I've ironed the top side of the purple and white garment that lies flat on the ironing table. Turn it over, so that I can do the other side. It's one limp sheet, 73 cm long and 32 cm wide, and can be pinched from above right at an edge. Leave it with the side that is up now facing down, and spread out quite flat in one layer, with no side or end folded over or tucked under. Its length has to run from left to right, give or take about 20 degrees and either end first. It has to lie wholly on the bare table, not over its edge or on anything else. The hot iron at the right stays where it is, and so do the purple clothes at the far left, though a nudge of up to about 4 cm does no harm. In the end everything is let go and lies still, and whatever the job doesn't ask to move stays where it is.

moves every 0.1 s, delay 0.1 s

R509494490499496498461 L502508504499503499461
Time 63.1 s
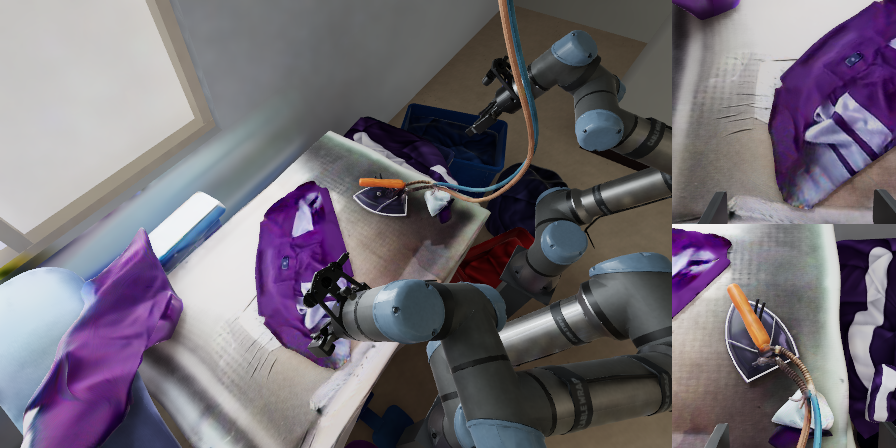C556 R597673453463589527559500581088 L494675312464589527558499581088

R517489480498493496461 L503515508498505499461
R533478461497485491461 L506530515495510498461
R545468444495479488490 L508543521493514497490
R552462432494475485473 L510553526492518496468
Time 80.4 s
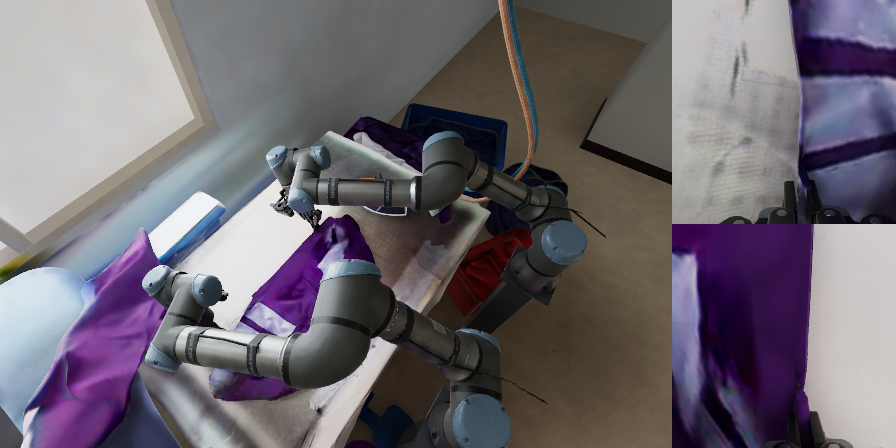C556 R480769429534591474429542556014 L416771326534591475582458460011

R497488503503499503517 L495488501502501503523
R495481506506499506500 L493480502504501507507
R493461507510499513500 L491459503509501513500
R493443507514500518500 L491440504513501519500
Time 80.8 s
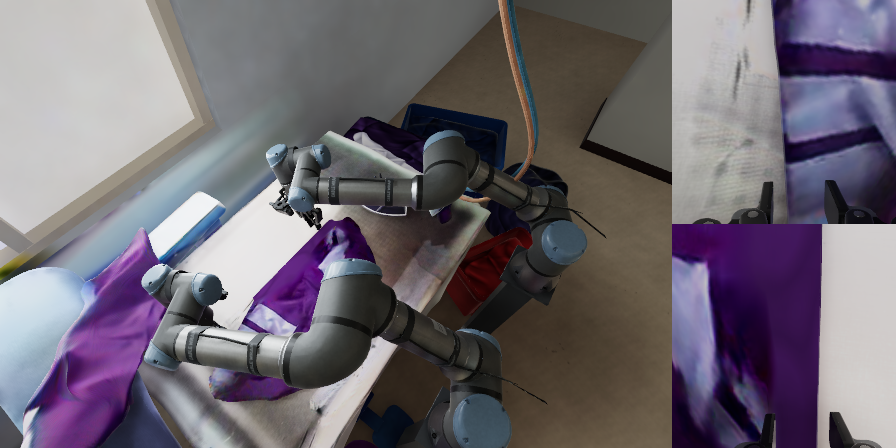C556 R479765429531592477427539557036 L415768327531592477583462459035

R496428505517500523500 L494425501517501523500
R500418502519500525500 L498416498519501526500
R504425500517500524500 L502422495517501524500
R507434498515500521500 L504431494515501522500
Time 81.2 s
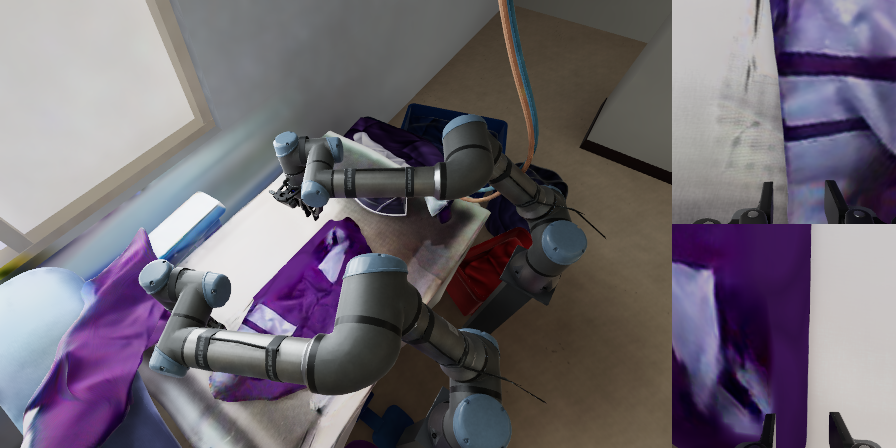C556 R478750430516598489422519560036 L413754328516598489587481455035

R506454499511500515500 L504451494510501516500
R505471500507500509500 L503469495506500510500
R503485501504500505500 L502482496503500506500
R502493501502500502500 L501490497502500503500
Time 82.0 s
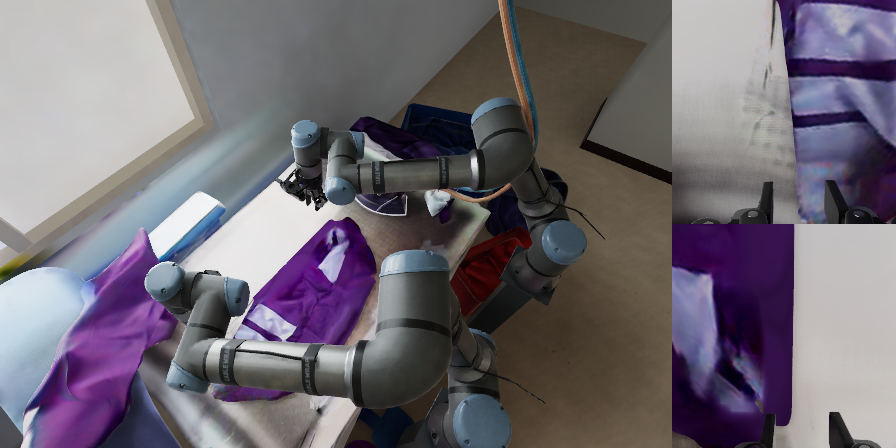C556 R479736429500600500421500561036 L415739327500600500588500453035

hold
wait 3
R509498493
R517495486
R535490472
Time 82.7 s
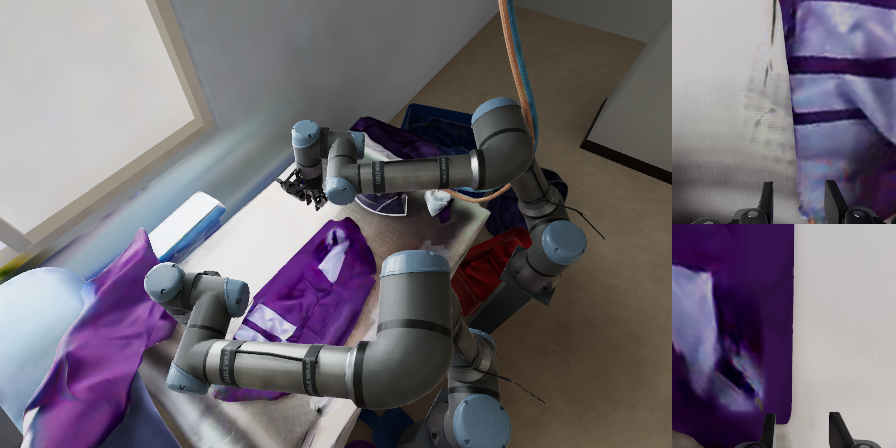C556 R480736429500600500421500561036 L414739326500600500588500453035

R548485458
R559482449
R566481444
R570480442
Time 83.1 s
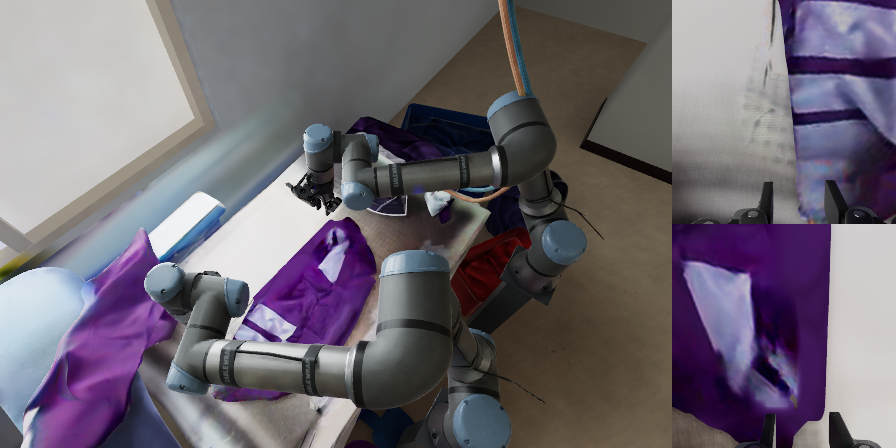C556 R490733421501600500421500561036 L415739326500600500588500453035

R572480441
R564483447
R556485454
R539490468
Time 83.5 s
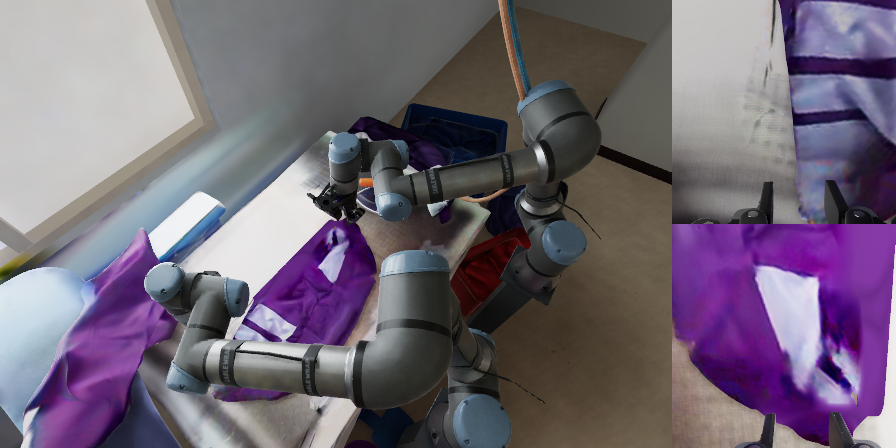C556 R506728407501600500421500561036 L414739326500600500588500453035

R524494480
R513497489
R506498494
R503499496
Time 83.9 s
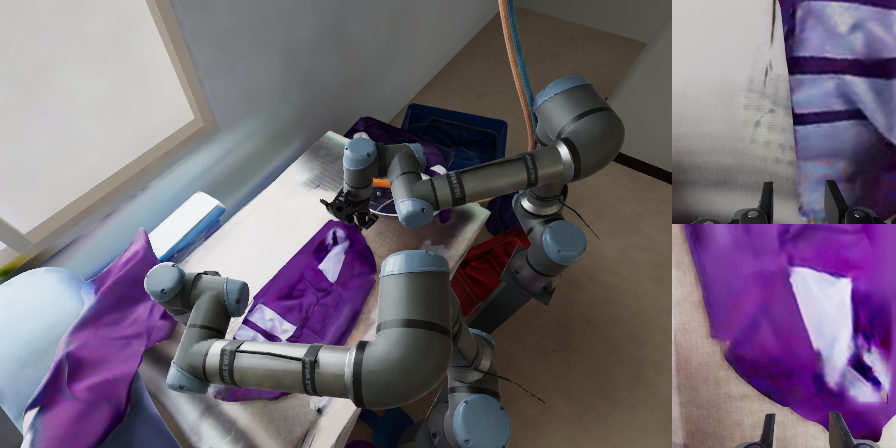C556 R514726402500600500421500561036 L414739326500600500588500453035

R501499497
R501500498
hold
hold
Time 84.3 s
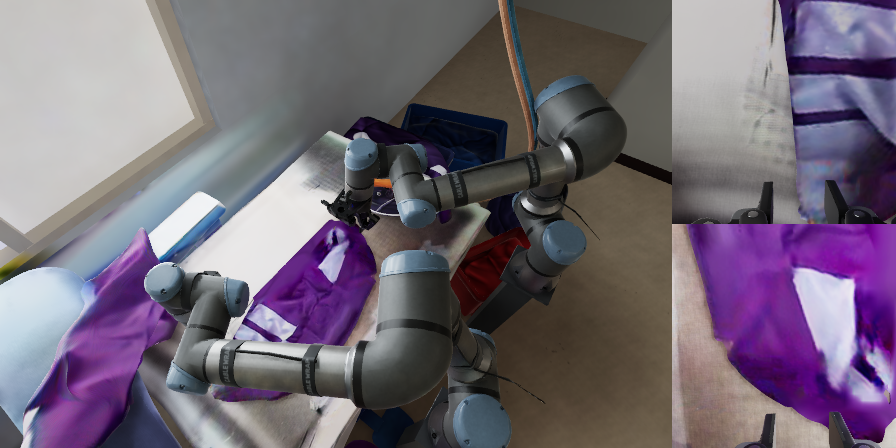C556 R514726401500600500421500561036 L414739326500600500588500453035

hold
hold
hold
hold
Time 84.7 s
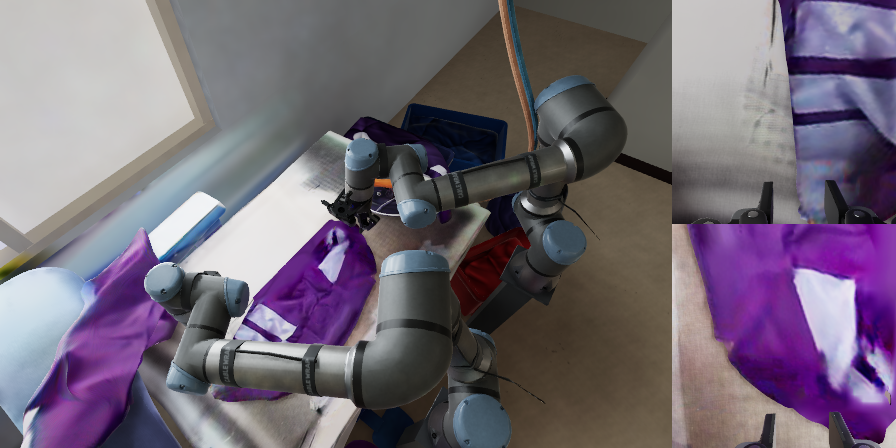C556 R514726401500600500421500561036 L414739326500600500588500453035

hold
hold
hold
hold
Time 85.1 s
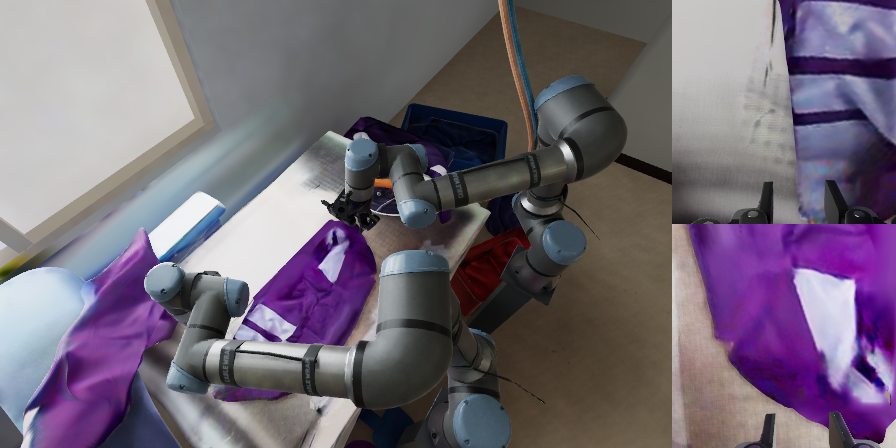C556 R514726401500600500421500561036 L414739326500600500588500453035

hold
hold
hold
hold
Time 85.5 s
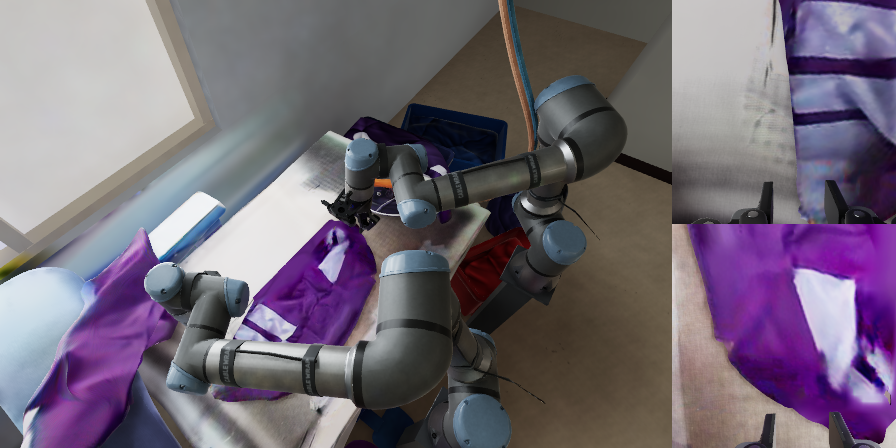C556 R514726401500600500421500561036 L414739326500600500588500453035

done
